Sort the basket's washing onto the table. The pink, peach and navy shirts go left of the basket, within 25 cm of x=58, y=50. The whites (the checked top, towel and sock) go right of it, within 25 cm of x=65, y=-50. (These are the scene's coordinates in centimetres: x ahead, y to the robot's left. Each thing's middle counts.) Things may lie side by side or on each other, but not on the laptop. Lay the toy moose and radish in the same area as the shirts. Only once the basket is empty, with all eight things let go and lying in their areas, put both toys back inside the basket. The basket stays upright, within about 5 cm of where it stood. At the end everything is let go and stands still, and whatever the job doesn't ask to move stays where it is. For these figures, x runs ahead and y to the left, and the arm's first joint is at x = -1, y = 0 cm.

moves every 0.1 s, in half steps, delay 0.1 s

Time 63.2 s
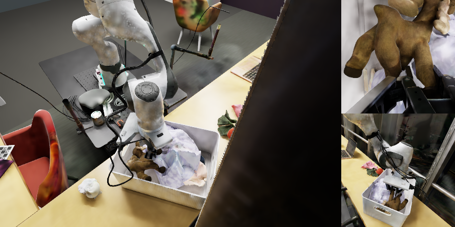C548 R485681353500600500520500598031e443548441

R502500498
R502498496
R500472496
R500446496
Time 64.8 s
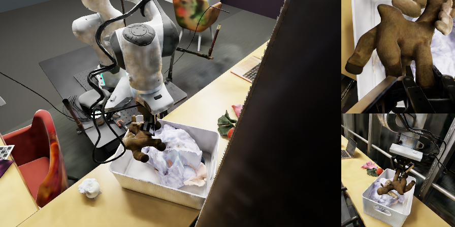C548 R486639354501600502518497598030e433536454

R492490496496506504490
R494490496494506504490
R496490496496504504490
R498490498
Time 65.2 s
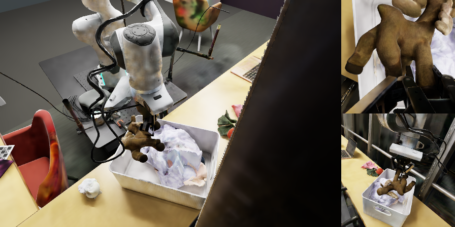C548 R485639353500600501519499598029e433536454

R498492498
R498494500
hold
hold
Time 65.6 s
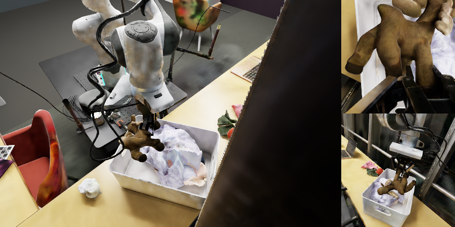C548 R485638353499600500520500598029e433535455

hold
R500504504
R500504504
R500504504
R500502504
R498502502
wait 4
R504500504
R508498508
R527498531498504500490
R546496551498508500490
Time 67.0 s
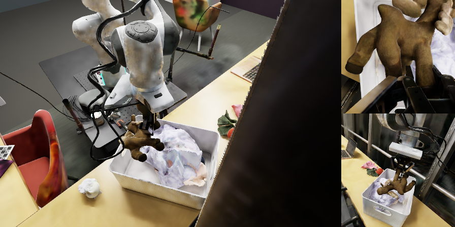C548 R485638354499600501520500598029e433535456

R575496584498514498490
R597494607498518498490
R608494623498522498490
R612494629496526498490
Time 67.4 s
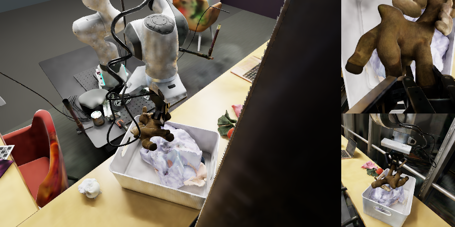C548 R496638365499600502527499596029e434534460

R612494631496528498490
R612494629496530498490
R612494627496530498490
R612496625496530498490
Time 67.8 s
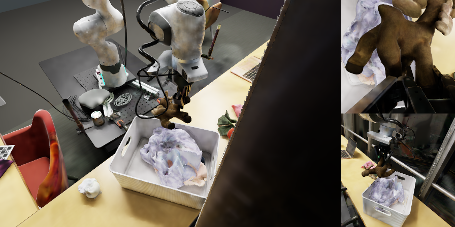C548 R516637389499600501541499591029e435531467

R612504623496530498490
R612512621498528498490
R609532615498528498490
R609550609498528498490
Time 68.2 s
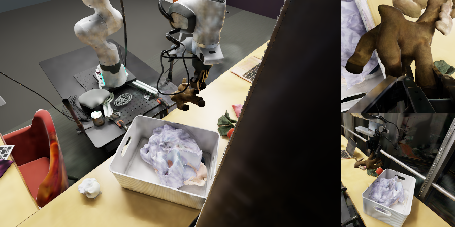C548 R532637410499600501553500585029e439532471

R609578601498526498490
R609598597498526500490
R611612595500524500490
R613616595500520500490
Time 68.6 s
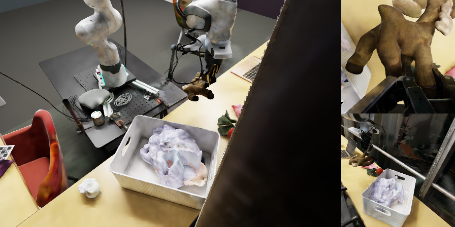C548 R546647427499600500563501578029e446534472

R610622583500516498490
R604626573500512498490
R585638551500508498490
R569646530
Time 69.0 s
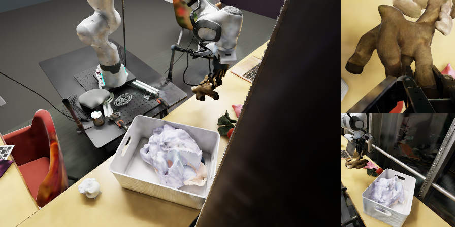C548 R558664441499600500568501574029e457541471

R550640510
R538630497
R530606491
R528584489
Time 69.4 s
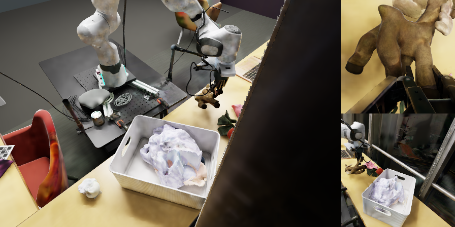C548 R561683444499600500568501573029e466549469

R526566489
R524558491
R520554495
R516556496
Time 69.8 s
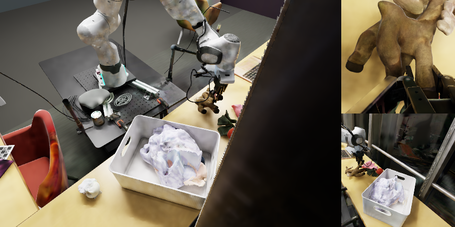C548 R562688443500600500568500573029e470553467

R514548496
R514542496
R514534496
R514528494
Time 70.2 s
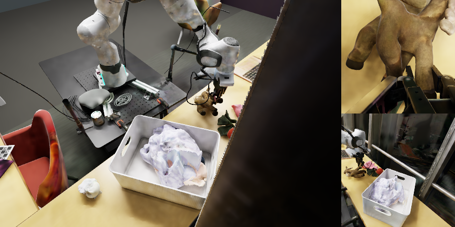C548 R562691443500600500568500573029e471554467

R514526494
R514524494
R512524496
R510518498
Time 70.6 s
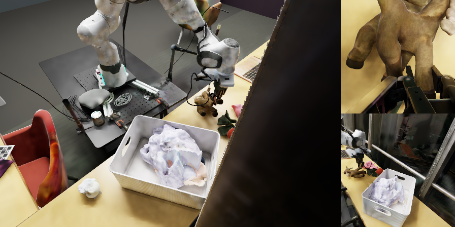C548 R563693443500600500568500573029e472555467

R508510498
R504500498
hold
R500496500
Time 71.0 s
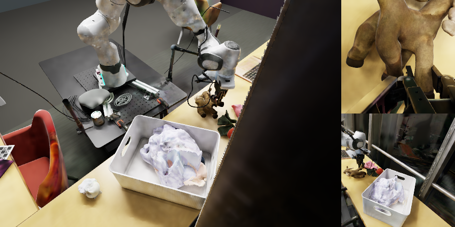C548 R564695443500600500569500573029e474557466

R498496500
R498496500
R498496500
R498496500
R498496500
R498496500
R498496500
R498496500
R498496500
R498496500
R498496500
R498496500
R498496502
R498496502
R498496502
R498496502502500500540
R496494502502500500540
R496494502502500500540
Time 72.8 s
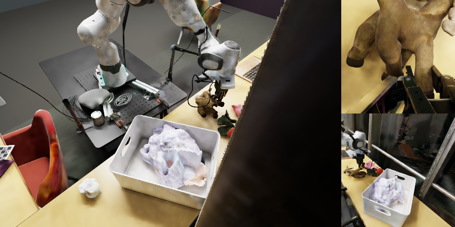C548 R564695443500600500569500573038e474557466

R496494502502500502537
R494490502502500502527
R494484502502500502517
R492458502502500502508
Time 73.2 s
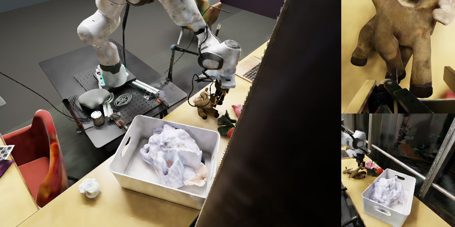C548 R565694442501600499569500573075e473556467

R492432504
R482402495502504502500
R472382489502506502500
R443388464504520502500
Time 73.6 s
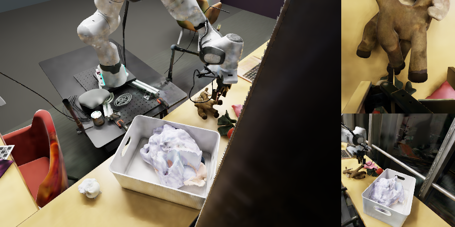C548 R565685441501600498569501572075e470553467

R416402443504532502500
R385426414506548502500
R363444398506560502500
R353454389506568502500
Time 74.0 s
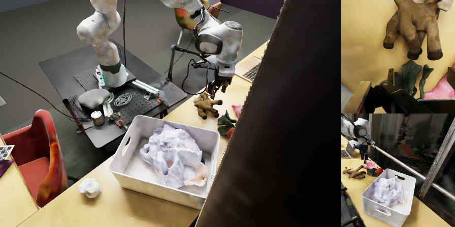C548 R554669428500600498582501557075e459543468

R351456389506574500500
R353456393506576500500
R357454396504576498500
R359452396504576498500
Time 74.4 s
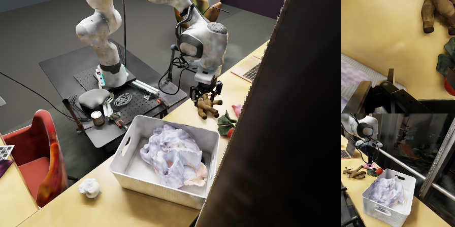C548 R533662407499600498597501523075e448537466

R361452396506574498500
R367454398506568498500
R371456400506564498500
R392464417506548498500
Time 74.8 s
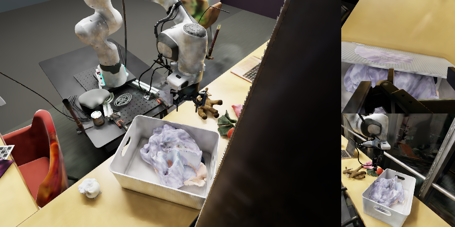C548 R512655388499600498599501487075e440533465

R412470431506536498500
R445482460506520498500
R471488479504512498500
R492496494504506498500
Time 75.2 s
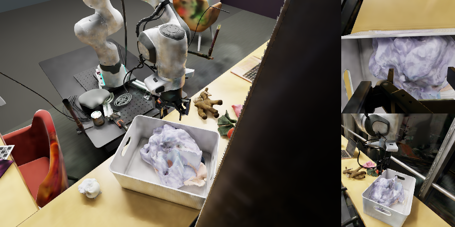C548 R500651378499600498596500473075e436532464

R502498502
R506500504
R506500504
R506500504
R506500504
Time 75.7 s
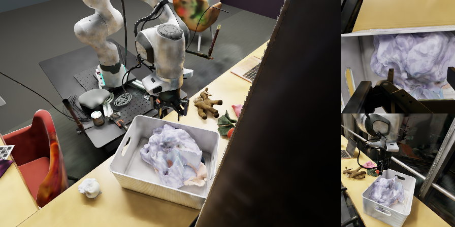C548 R499651378499600498596500472075e435532464

R504500504
hold
hold
hold
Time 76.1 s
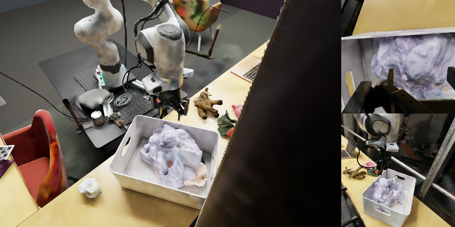C548 R500650378500600500596500471075e435532464

hold
hold
hold
hold
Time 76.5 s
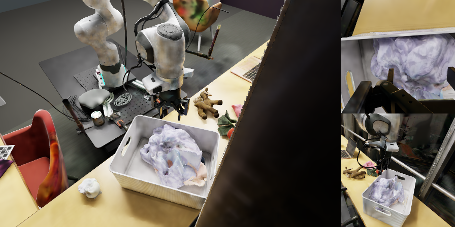C548 R500650378500600500596500471075e435532464

hold
hold
hold
hold
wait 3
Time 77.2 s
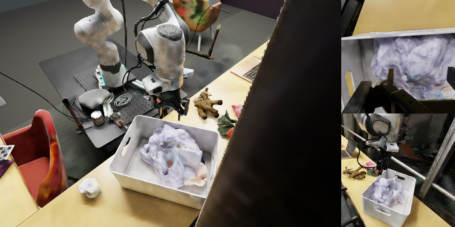C548 R500651378500600500596500471075e436533464

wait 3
R502504502
R502508504
R504530506500498500500
R504552508
R504578506500496500500
R504600504498494500500
R502604502
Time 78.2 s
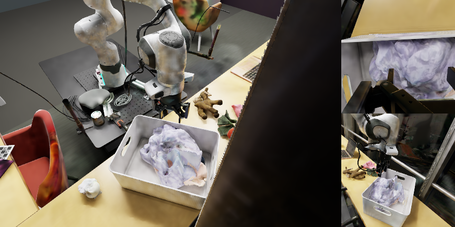C548 R501659379499600502596501473075e439535461

R500600502
R500582500
R498566500
R500548500
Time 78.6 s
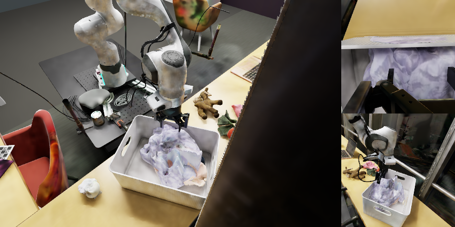C548 R501673379498600502597502474075e445539457

R500538500
R500526502
R500516502
R500508502
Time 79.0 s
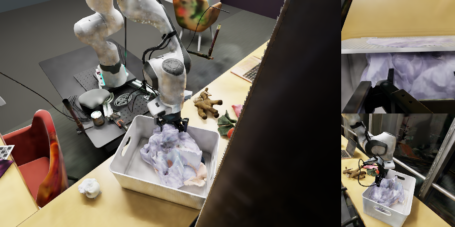C548 R501678379498600502597502474075e447541455

hold
hold
hold
hold
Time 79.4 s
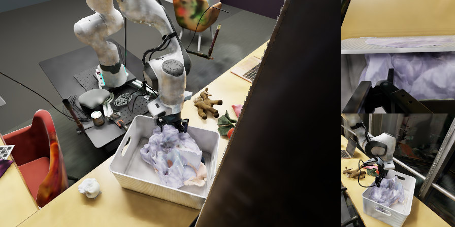C548 R501678379499600501597502474075e447541455

R498500504
R498498504
R498496504
R498494504
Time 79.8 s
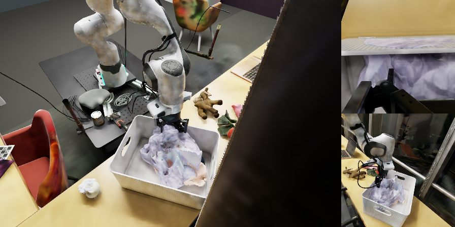C548 R501679379499600500597501474075e447541455

R498494504
R498492502
R500494502
R500496502
hold
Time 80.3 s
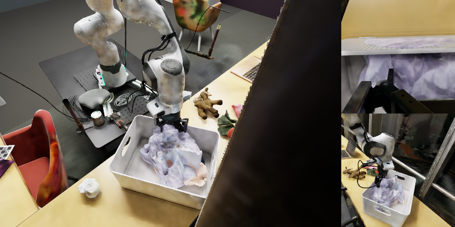C548 R501678379500600500597500474075e447541455

hold
hold
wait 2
R500500500500500500460
R500500500500500500460
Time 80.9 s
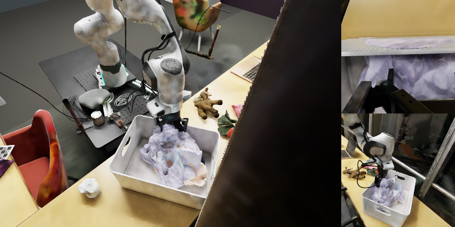C548 R501678379500600500597500474073e447540455

R500500500500500500460
R500500500500500500460
R500500500500500500460
R500500500500500500460
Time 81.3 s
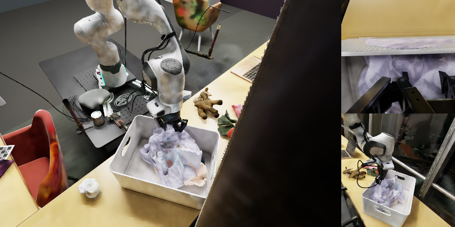C548 R501678379500600500597500474031e447540455

R500500500500500500470
R500500500500500500480
R500500500500500500485
R500500500500500500487
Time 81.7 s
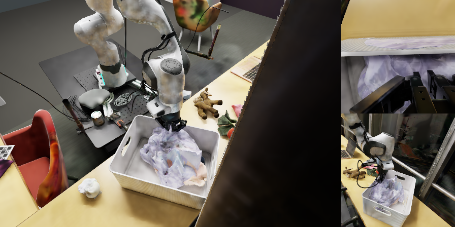C548 R501678379500600500597500474013e447540455

R500500500500500500488
R500500500500500500488
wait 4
R500498500
R500494500
R500476500
R500456500
R500420500
R498388500
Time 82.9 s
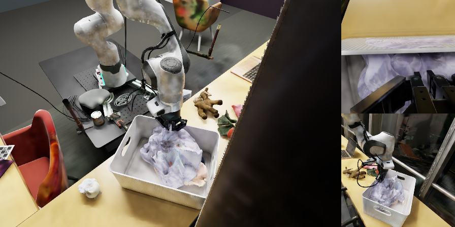C548 R501675379500600500597500474012e444539457

R496362498
R492348498
R490344498
R490346498498502506490
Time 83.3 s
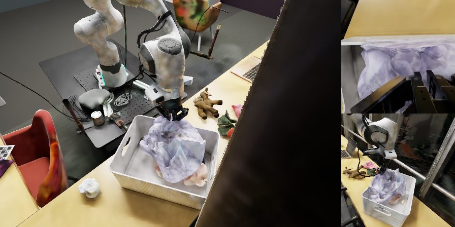C548 R502655380503600501597498476011e437533463

R490362496498504506490
R492376494498506508490
R492412492496506508490
R492442490496506510490
